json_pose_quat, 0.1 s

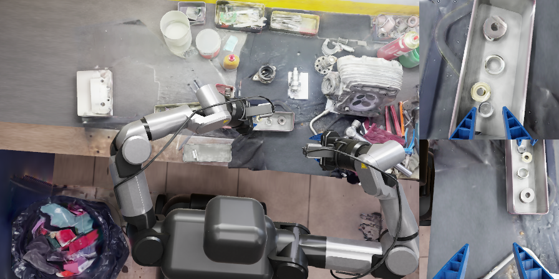R 307 -288 133, 11 41 -91, 99 4 14, 45. L 386 -98 38, 0 -54 -84, -97 -21 14, 26. Camera 246 44 1403, 4 0 -100, 8 -100 0
{"right": {"position": [0.307, -0.288, 0.133], "rotation": [0.098, -0.664, -0.716, -0.192], "gripper": 0.045}, "left": {"position": [0.386, -0.098, 0.038], "rotation": [0.222, 0.760, -0.587, 0.170], "gripper": 0.026}}

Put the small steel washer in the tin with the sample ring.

{"right": {"position": [0.307, -0.288, 0.132]}, "left": {"position": [0.386, -0.097, 0.038], "rotation": [0.220, 0.760, -0.588, 0.169], "gripper": 0.025}}
